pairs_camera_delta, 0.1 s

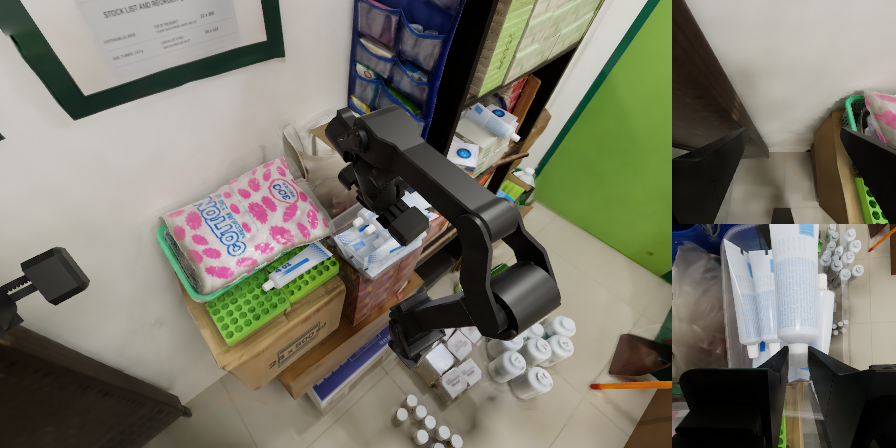R 96 -16 637, 24 39 89, 58 67 -45, 14. L -429 96 431, -45 -6 89, 78 -50 37, 86. Camera 663, 0 -61 -79

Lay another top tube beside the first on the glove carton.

R: position x=+3 y=-6 z=-14 rotation rx=+2.4 ry=-0.6 rz=+1.5 grip=-14 | L: position x=+0 y=+0 z=+0 rotation rx=+0.1 ry=+0.0 rz=+0.0
